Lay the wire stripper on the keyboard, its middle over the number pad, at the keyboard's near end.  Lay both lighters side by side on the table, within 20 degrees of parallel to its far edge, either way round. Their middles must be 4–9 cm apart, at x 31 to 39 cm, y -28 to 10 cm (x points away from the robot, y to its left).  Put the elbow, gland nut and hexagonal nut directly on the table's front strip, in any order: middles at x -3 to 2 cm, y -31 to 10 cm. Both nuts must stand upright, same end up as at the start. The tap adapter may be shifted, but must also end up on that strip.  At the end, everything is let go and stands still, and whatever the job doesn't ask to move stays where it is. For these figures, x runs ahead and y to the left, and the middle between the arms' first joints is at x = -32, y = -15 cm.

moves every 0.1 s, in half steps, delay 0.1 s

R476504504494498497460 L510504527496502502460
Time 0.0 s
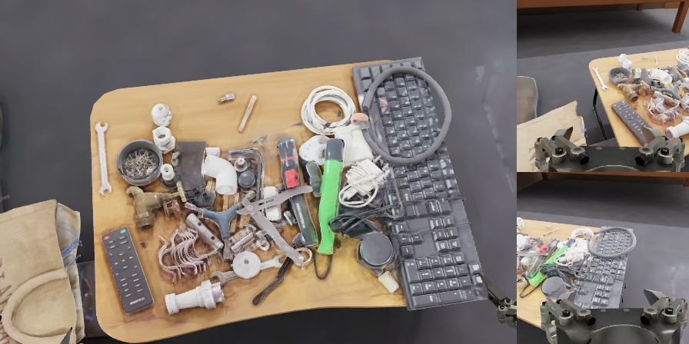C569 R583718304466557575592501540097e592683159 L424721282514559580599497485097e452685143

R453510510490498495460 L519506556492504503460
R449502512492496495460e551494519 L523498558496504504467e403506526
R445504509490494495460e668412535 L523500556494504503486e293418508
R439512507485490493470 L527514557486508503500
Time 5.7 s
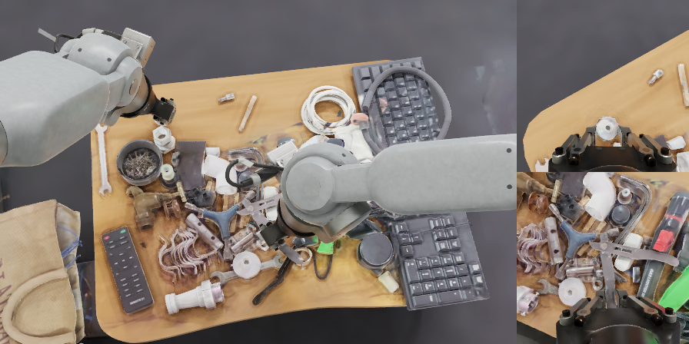C569 R504750318485599507583509556014e597636306 L457750373512595528592500462029e426614290

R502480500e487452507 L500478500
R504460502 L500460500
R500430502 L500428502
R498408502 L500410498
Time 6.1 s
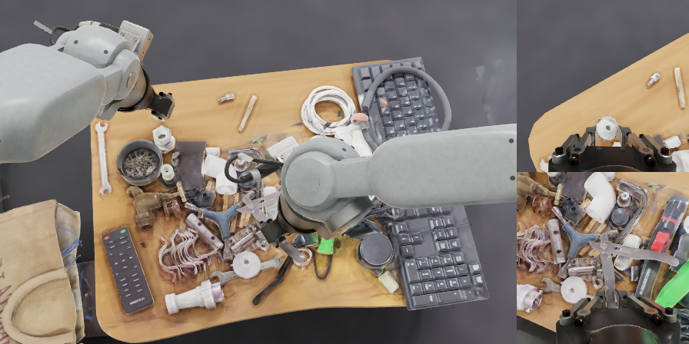C569 R505743318486599506582508556014e596629306 L456742372512595528592500461029e425610288

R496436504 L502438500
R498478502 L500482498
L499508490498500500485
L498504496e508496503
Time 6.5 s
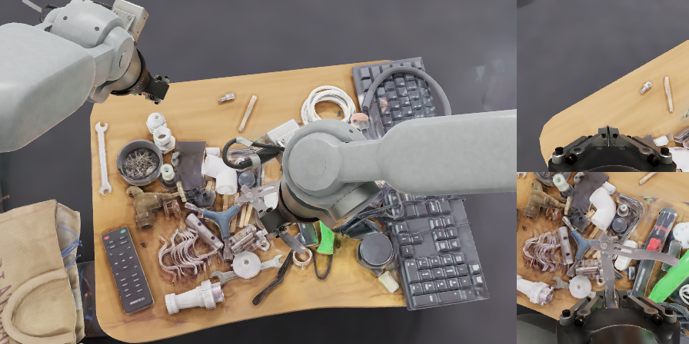C569 R504735319485599507582508556014e598624305 L457734373512595529592500461000e424604286

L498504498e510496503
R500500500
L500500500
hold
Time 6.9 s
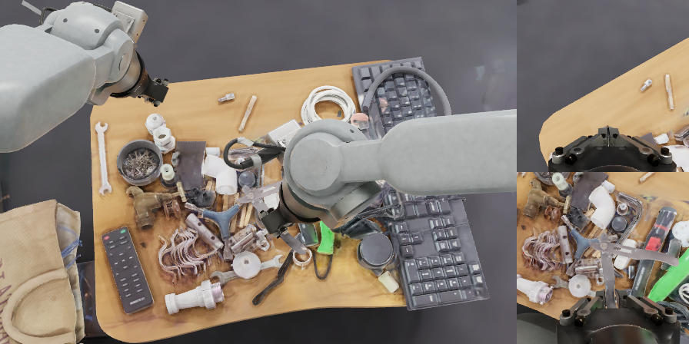C569 R505736318485599507582508556014e598624305 L457735372512595528592500461000e424604286

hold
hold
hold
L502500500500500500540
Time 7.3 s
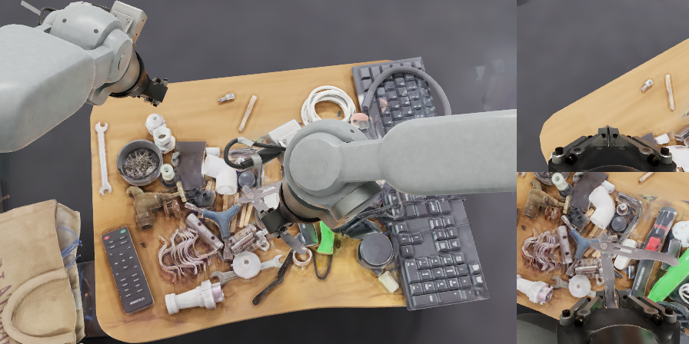C569 R505735318485599507582509556014e598624305 L456735372512595528592500462000e424604286

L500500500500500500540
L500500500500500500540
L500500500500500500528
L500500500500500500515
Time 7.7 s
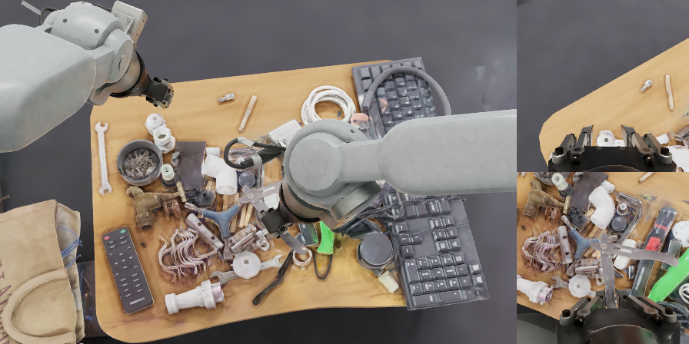C569 R505735318485599507582509556014e598624305 L457735372512595528592500462047e425604286

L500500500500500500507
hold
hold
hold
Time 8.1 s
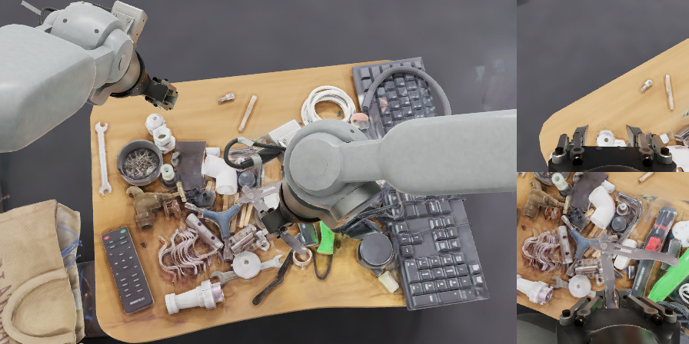C569 R505735318485599507582509556014e598624305 L457735372512595528592500462054e425604286

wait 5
L498502496496486500500
L497502494494470499500
L499502494494466499500
L501504490492466499500
L499504490492466499500
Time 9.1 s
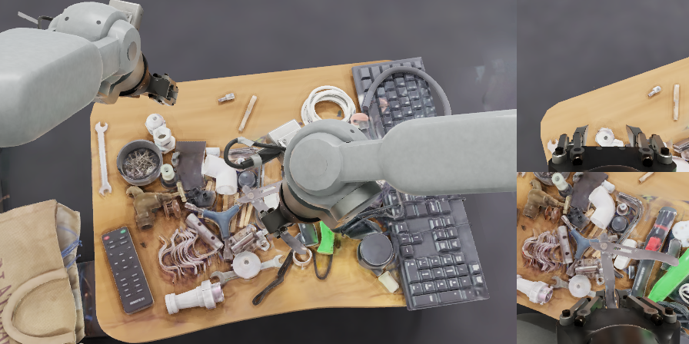C569 R505735318485599507582509556014e598624305 L456735371506596526599498485054e425604287

L499502494492466499500
L496502496492464499500
L496504496494464499500e476536500
L496504496494466499500e433582490
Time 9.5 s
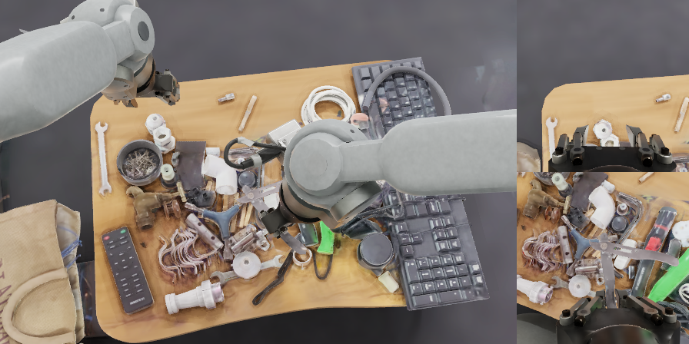C569 R505735318485599507582509556014e598624305 L455735370499598522599499511054e424609287

L501504494492464497500
L506502497492462495500
L510502499494462495500e467606489
L502506498494464495500
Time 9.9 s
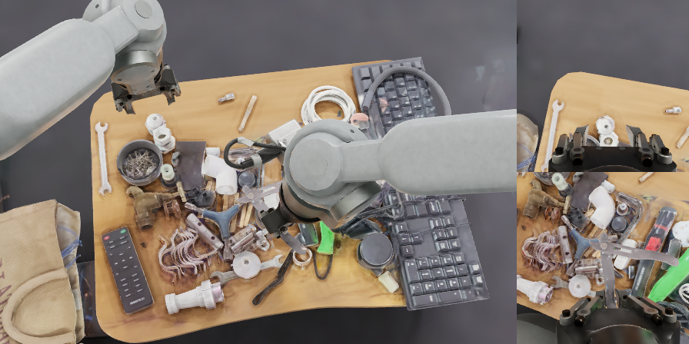C569 R505735318485599507582509556014e598624305 L454736369494599516593500537054e415627285

L500506498494464495500
L496524498496474498500e501570494
L497546494496486498500
L499554492496494498500
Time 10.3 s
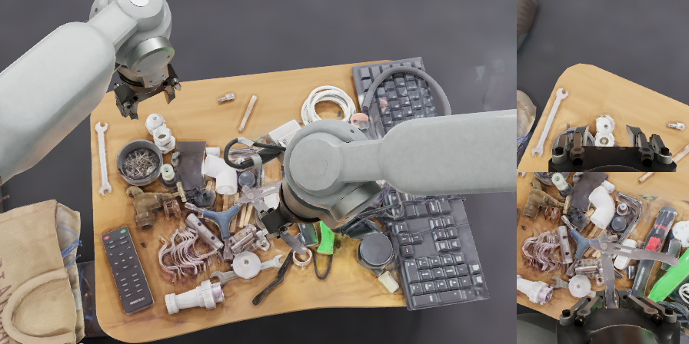C569 R505735318485599507582509556014e598624305 L454740368493599511585500553054e414641284

L498548500e507556493
L498538500e505558490
L503532494
L502512500500498500460
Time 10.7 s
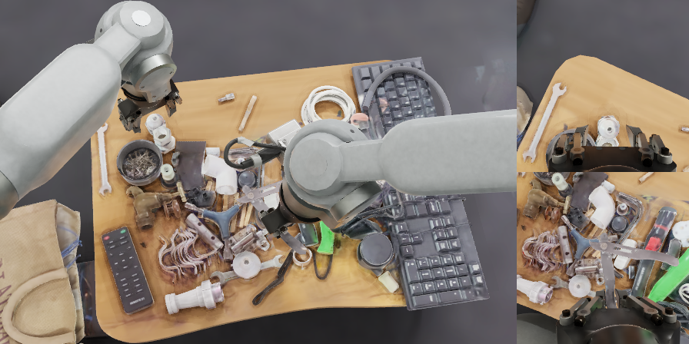C569 R505735318485599507582509556014e598624305 L454748368493599511585500553054e415649283

L500504500500500500460
L500502498500500500460e499522492
L498502498500500500473e499526492
L502504496500500498473
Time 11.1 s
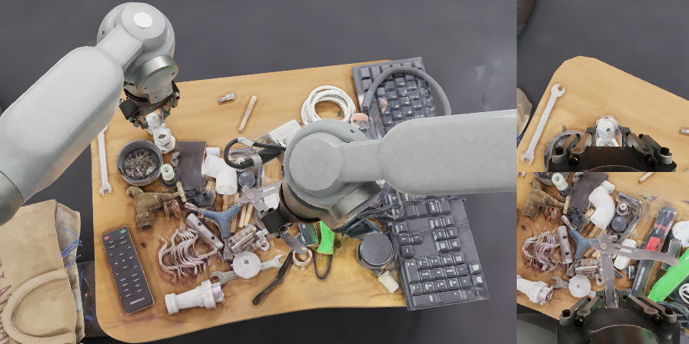C569 R505735318485599507582509556014e598624305 L454748368493599512584500554028e415652283

L498500498500500500473
L496490502
L495482506
L497462510
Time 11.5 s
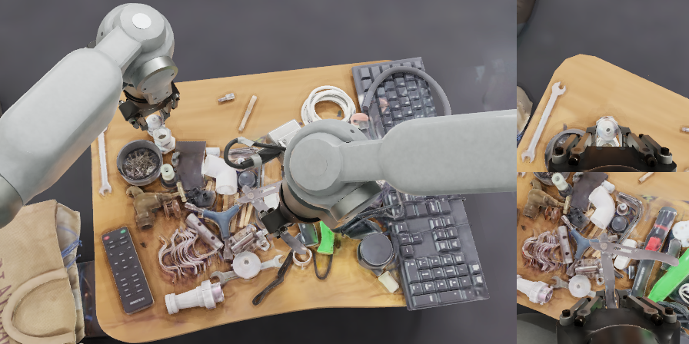C569 R505735318485599507582509556014e598624305 L454747368493599511585500553028e415652282

L495448510e494498497
L497434508e492496495
L502430504
L502456504
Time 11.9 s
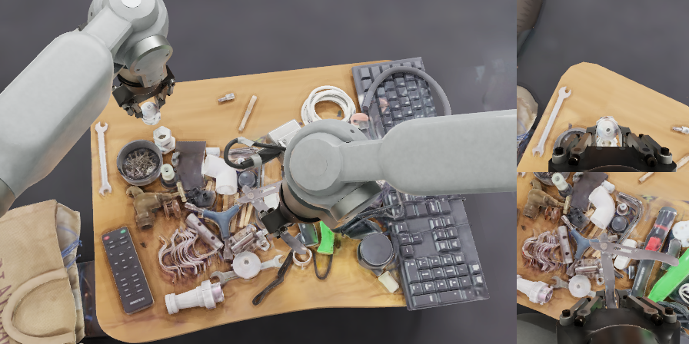C569 R505735318485599507582509556014e598624305 L453736368493599511584501554028e414650282

L499482506
hold
hold
R521496494500504500490 L516496475
R539492485500506500490 L534492453
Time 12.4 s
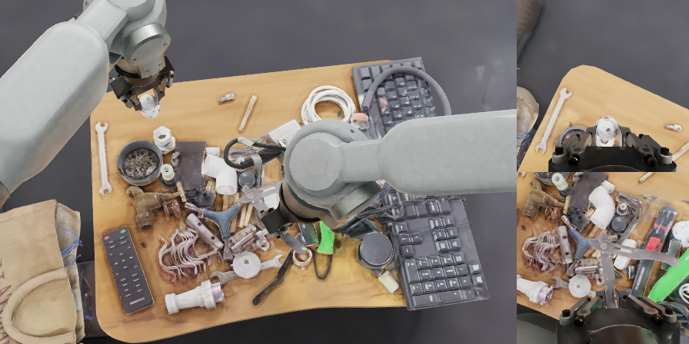C569 R505735318485599507583509555014e599623304 L453733368492599511584500554028e413649282

R537494487 L538492459
R537494485498510500490 L538494459
R545494486500518500490 L539492449
R554494483500520500490 L549492440
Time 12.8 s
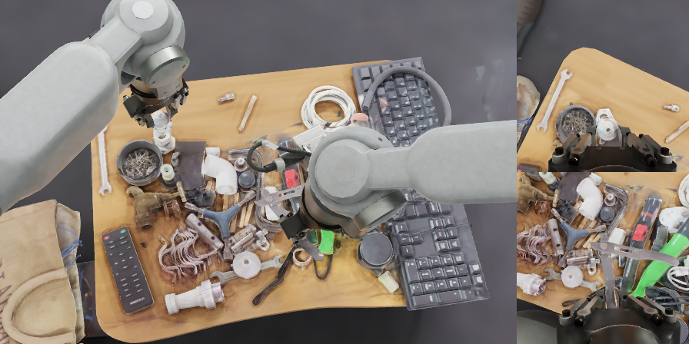C569 R513734316485599508587509549014e606622301 L461732358492599511584500554028e410650280

R535496485498512500490 L535494463
R537498485498512500490 L533496463
R546498484500516500490 L536498451
R556498479498518500490 L547498440
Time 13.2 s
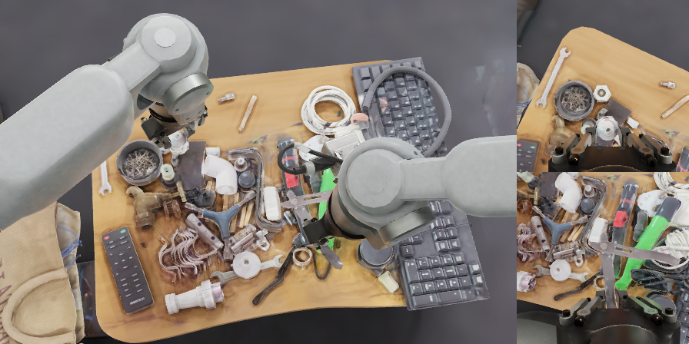C569 R522733313486599510591509539014e614622296 L468731349493599511584500554028e408650278

R535498485498512500490 L532498461
R537500487500514500490 L529498462
R546500482500516500490 L534500451
R556500479498518500490e556522455 L547500440
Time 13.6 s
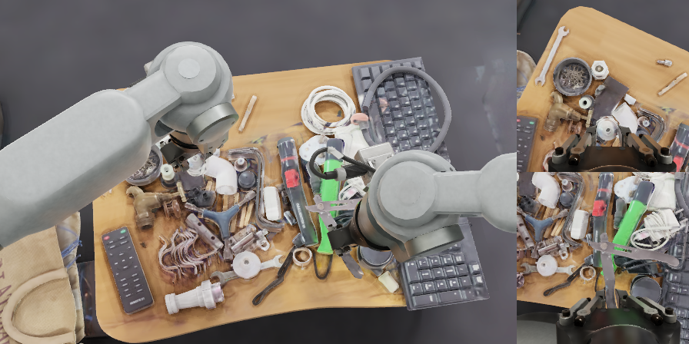C569 R530733310487599510595509530014e622623291 L475731340493599511584500554028e408651278

R537500487498512500490e539524467 L532500461e502488504
R533500487500514502490 L533498463e503484506
R543498486500518500490 L538496455
R554502479498520500490 L549498442
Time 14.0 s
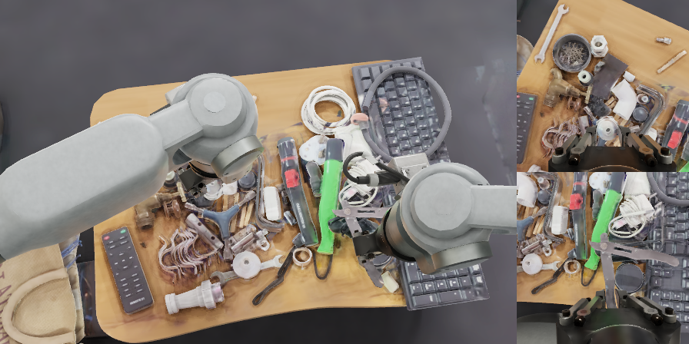C569 R538733307488599512598509519014e630625283 L482731330493599511584500554028e408650278

R535500485498512500490 L534498461
R537500487500512500490e534520459 L532500461
R546500484500516500490e541524445 L538498451e513488513
R552500479498520500490 L549496440
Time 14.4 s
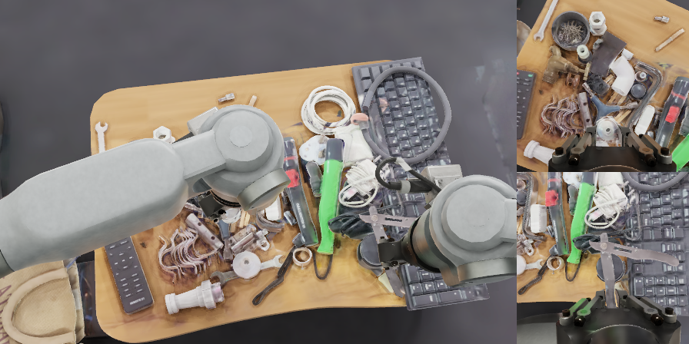C569 R547733304490599512599509509014e637627275 L489731320492599511584500554028e410651280

R533498489500514500490 L533496465
R533504489500512500490 L531498465
R542508484498514500490 L538498453
R548510478498518502490 L551496440
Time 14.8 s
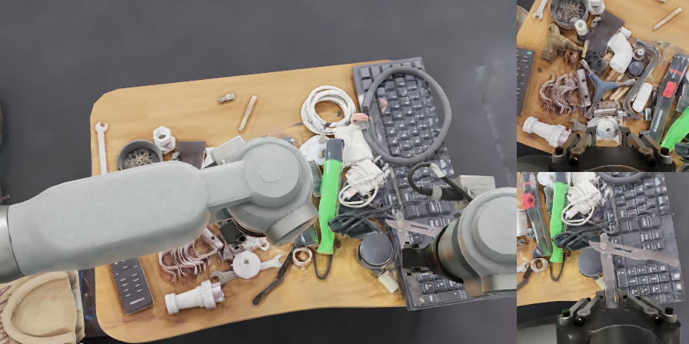C569 R554733302491599513600510499014e642629266 L496731311493599511584500554028e414649282

R531508487500512500490 L531496463
R525516488498508500490 L529506464
R527526488498506500490e513516471 L536516455
R529530487498508500490e515518467 L543520448
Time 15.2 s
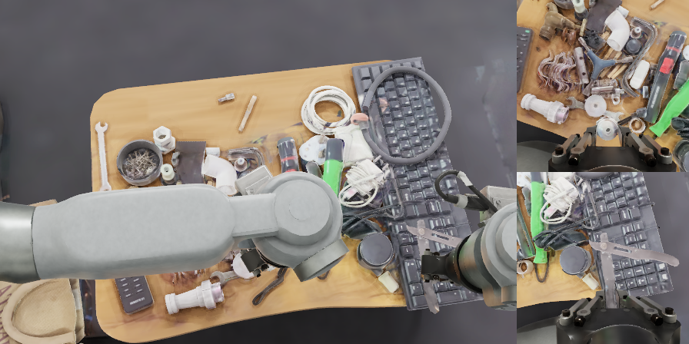C569 R560737300491599513599510492014e646630260 L503733303493599512584500554028e419650285

R521532492 L529538462
R514538497 L522558474
R508528495 L511542485
R505522494 L506532497
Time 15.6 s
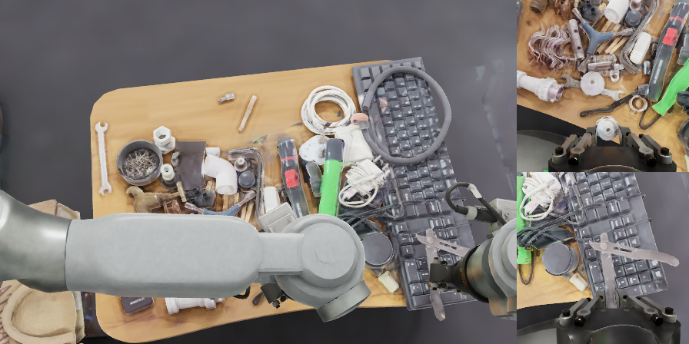C569 R563743299492599513599510489014e647633257 L508741296492599511585501553028e424654286

R500524498 L506536505
R502524498 L502538498
R502520498 L502526500
R500512498 L504512504
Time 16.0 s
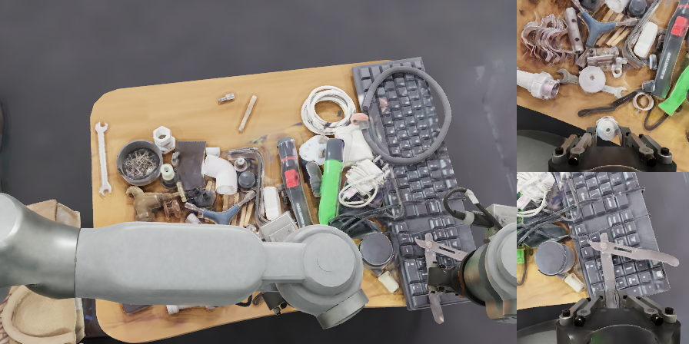C569 R563746299491599513599510489014e646634258 L508748296493599511584500554028e424657286

R500506496 L504504502
R500502498500498500514 L504500502500500498516
R500500498500498500514 L504500502500500498516
R500500498500500500512 L504500502500500498514e502494504
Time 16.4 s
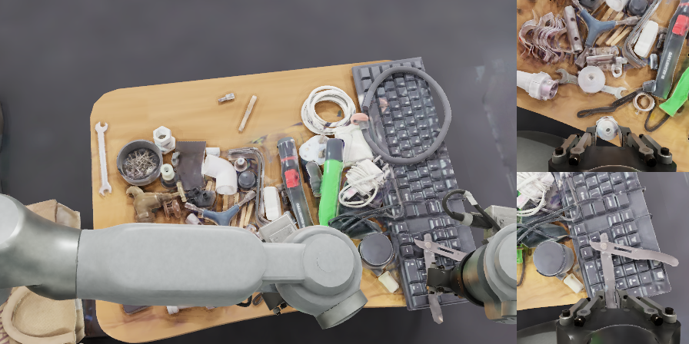C569 R563747299491599513599510490023e646634258 L508748296493599511585500553039e424657286

L502498502500500500505e504492504
R500484498 L500480504
R500466498 L502464502
R498438504 L506438503
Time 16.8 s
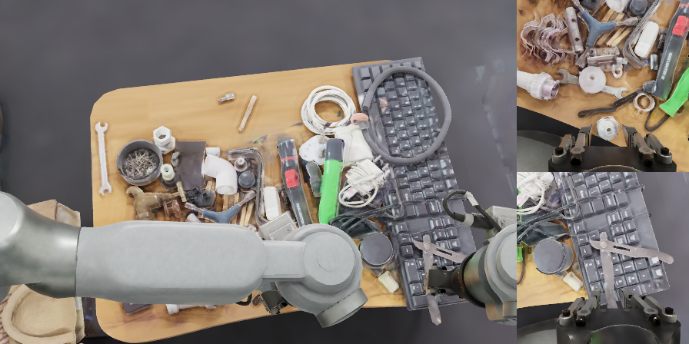C569 R564744298492599513599510490026e647633257 L508745297492599511584501554043e424655286

R500422504 L504424500
R497448506 L504448502
R497482506 L502482500
L498500496
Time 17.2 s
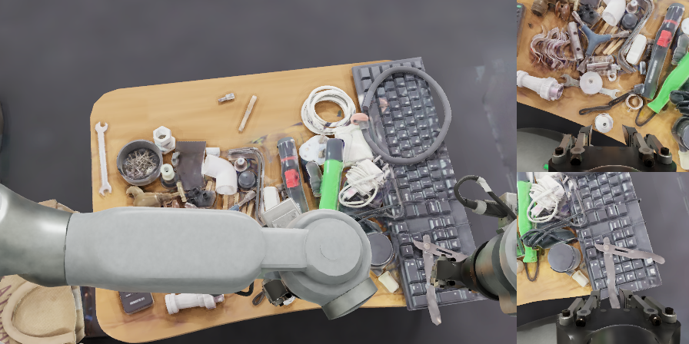C569 R563735298491599513599510490026e648631253 L508735297493599511585500553043e424651288

hold
hold
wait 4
L505498531497506494500
L511498559493514489500
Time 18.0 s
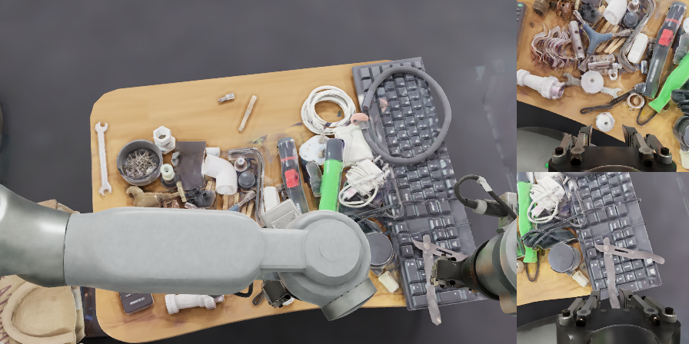C569 R563734298491599513599510490026e648631253 L509735298495599510586499551043e423651287

L508500573493512489500
L510504569491512489500
L510506571491514487500
L509506577491514487500e501532490
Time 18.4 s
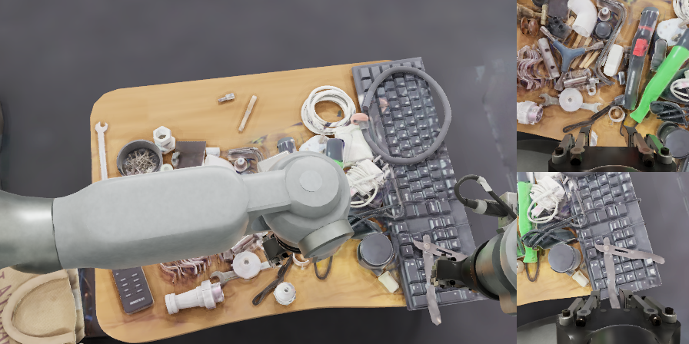C569 R563734298491599513599510490026e648631253 L512735312505600504591494540043e421652286

L503506553493508491500e505536492
L506510547493508491500
L510508547493514491500
L508508551493510491500
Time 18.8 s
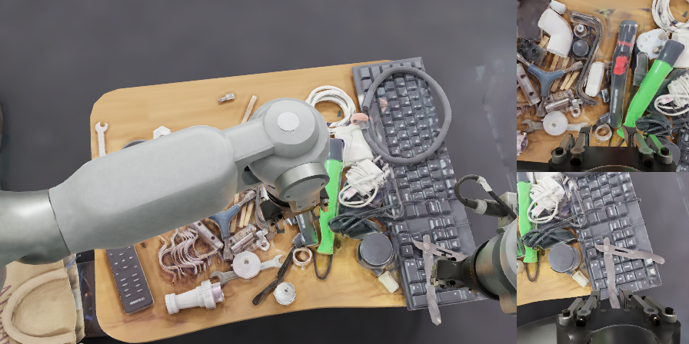C569 R563734298491599513599510490026e648631253 L513737322511599498594490532043e422656285

L506506541495508493500e518526500
L506506527496504496500e514524497
L506506521
L504506520498502498500
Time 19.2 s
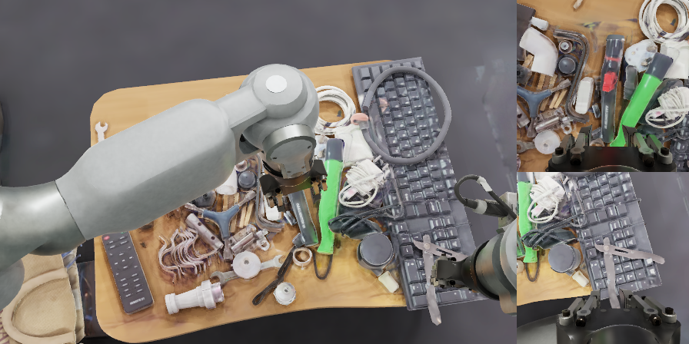C569 R563734298491599513599510490026e648631253 L514738328514599495595488529043e425659286

L505506516
L505504514498502498500
L507502513
L505502514e510516499
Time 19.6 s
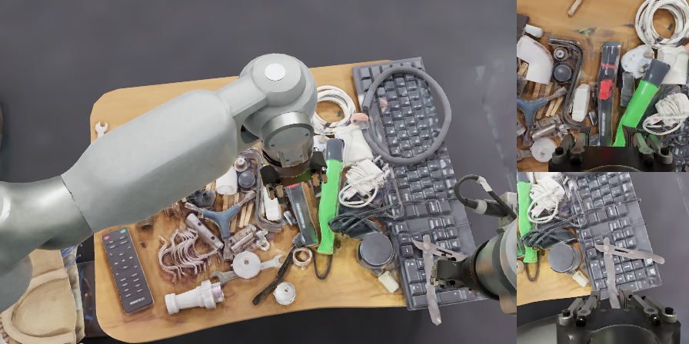C569 R563734298491599513599510490026e648631253 L514739331515599493595487527043e427659286

L505502512498502498500e510516499
L505506508
L501504506
L504502502
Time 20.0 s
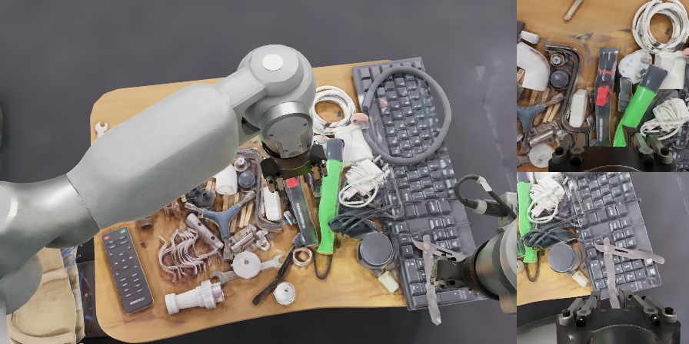C569 R563734298491599513599510490026e648631253 L514739333516598493595487527043e428661286

L504500500
L504500498
hold
hold
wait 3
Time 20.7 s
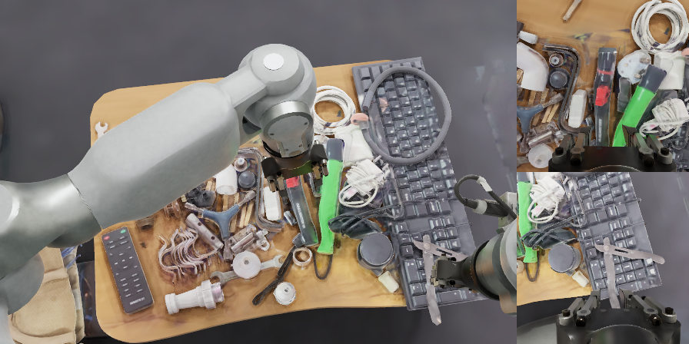C569 R563734298491599513599510490026e648631253 L515739333516598493595486527043e429661286

hold
L500522502
L500542502
L496552498
L496548498
L498534500
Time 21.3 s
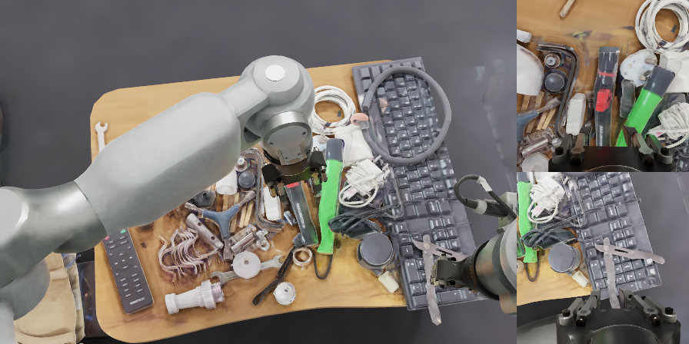C569 R563734298491599513599510490026e648631253 L515748334517598493595486527043e430664285

L498526500e505520492
L498512500500500500460e501516492
L498504498500498500460
L498498502502500500468
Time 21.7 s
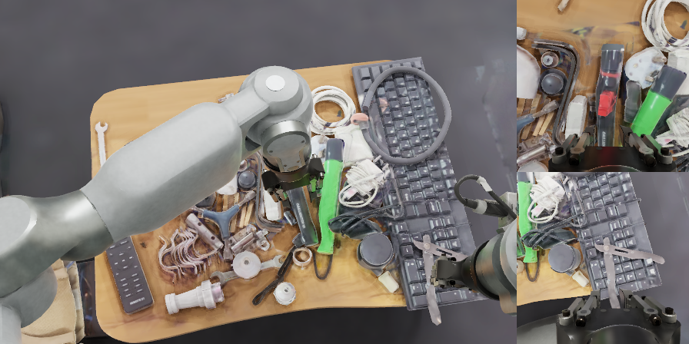C569 R563734298491599513599510490026e648631253 L515751333516598493595486527025e431667284

L498498502500500500476
L498498502500500500476
L498498502500498500476
L498480502
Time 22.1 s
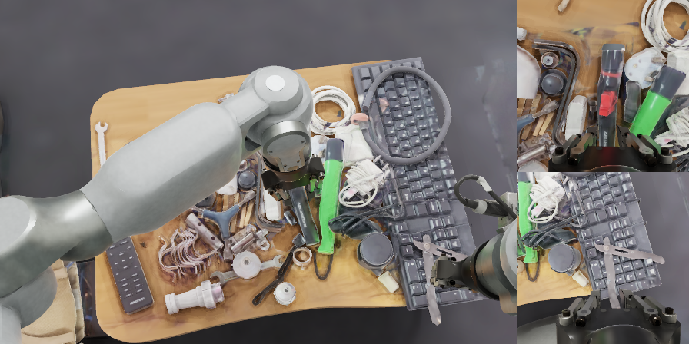C569 R563734298491599513599510490026e648631253 L515751333517598493595486527025e430666284

L498460502
L502426504
L502406502
L504436504
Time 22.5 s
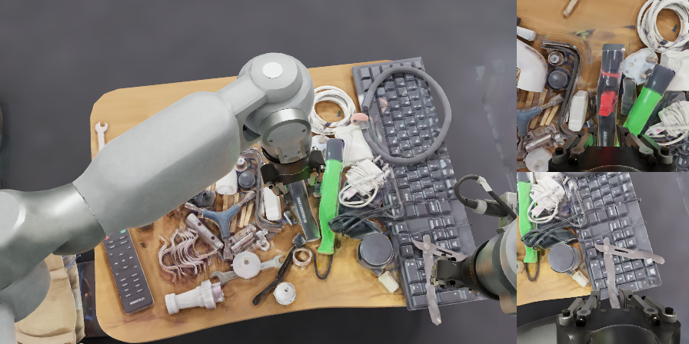C569 R563734298491599513599510490026e648631253 L515738333516598492595486527025e429663285

L502478504
hold
hold
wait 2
R495500510498500500513 L476496518500492500490
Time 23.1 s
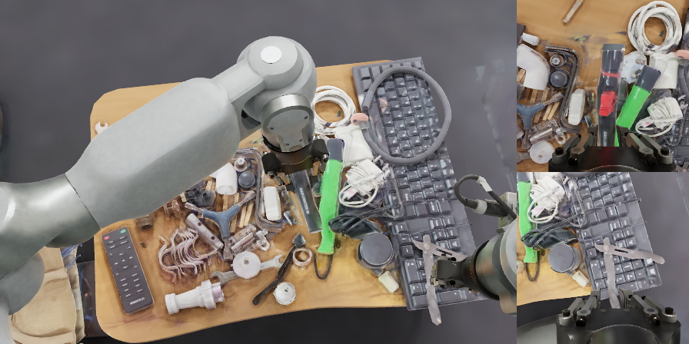C569 R563734298491599513599510490026e648631254 L515735334517598493595486527025e428661286

R488500519498500500513 L454490538500484500490
R490498519500500500509 L463490535502486500490
R488498519 L465488535502478498490
R484498527 L460488541502466498490
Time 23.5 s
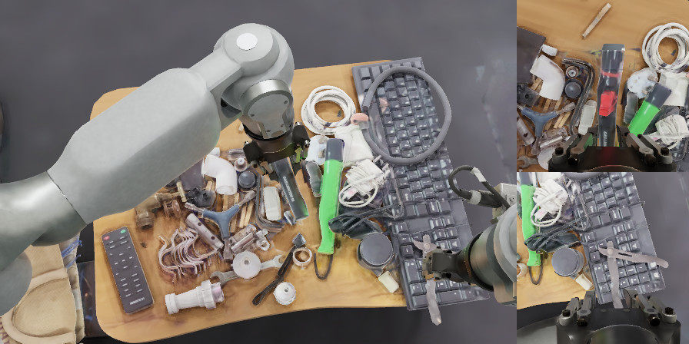C569 R562734301491599512599510489039e646631258 L508734339518598495592486538025e425660285

R479498534498500500500 L443490551502460498490
R477498536 L447492550504460498490e479520482
R476498540498498498500 L445494549504460498490e484526480
R475500538496498498500 L450498546502460496490
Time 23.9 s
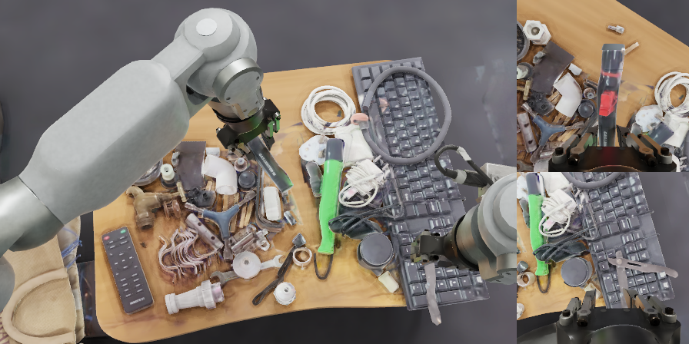C569 R557734307492599510599510489039e643631265 L497733349519598502577484562025e420661282

R475500538e476516540 L447498550502460498490
R477500538498500500500e479520534 L445498551502460498490
R473498536496500502500 L445500549502460498490e497520488
R474498540 L443500549502460498490e499526488
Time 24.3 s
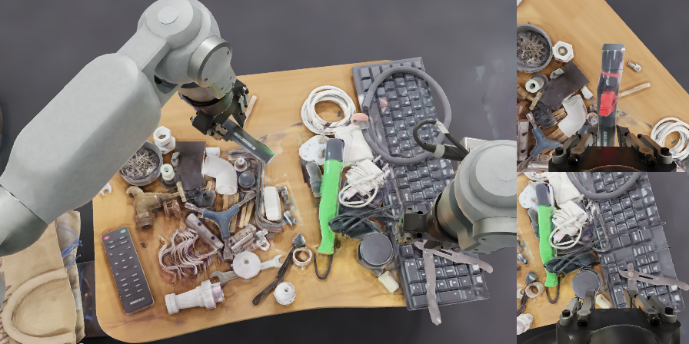C569 R553734314492599507599509489039e638633273 L485732359518598510556482581025e418664280

R477502538498500500500 L450500546502460496490
R477502536496500500500 L449498550502460496490
R475500536 L443498549502460498490
R475500538498500500500e471520532 L441500549502460498490
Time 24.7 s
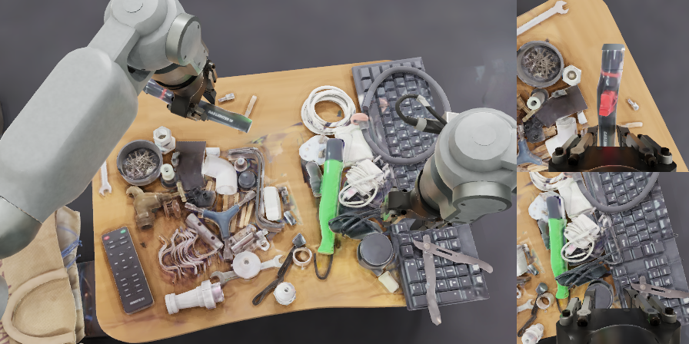C569 R548734321492600505599509489039e633634280 L475733368516597515530480593025e418666278

R475500536496500500500e473530530 L443498551504460498490e510512499
R473502536 L441496553504460498490e516514501
R471500538498500500500 L452512544502460496490
R473502536 L452522546502460498490
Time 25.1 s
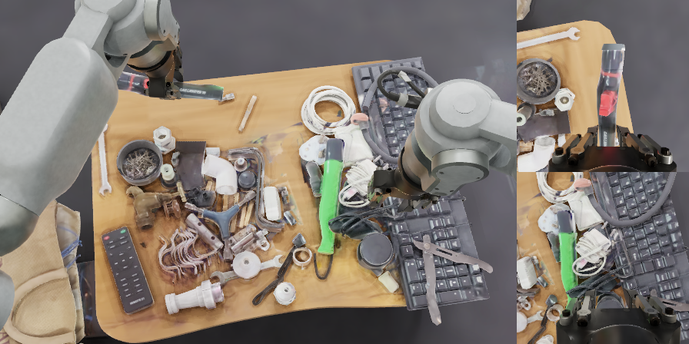C569 R544734328493600503599507489039e628640285 L463733379512597522501477597025e420668279

R469502535496500502500 L461546535500476500490
R473502536e468550517 L474560526500490500490
R478500524 L485546511
R480498524498502502500 L494538503
